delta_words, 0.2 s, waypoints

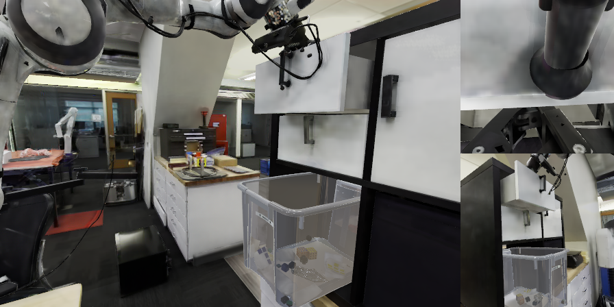R 244 -154 714, 60 70 39, -50 -6 87, 44. Camera 542, 0 15 99, 100 -2 0

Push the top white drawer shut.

R near 1 tipaway 0 close 1
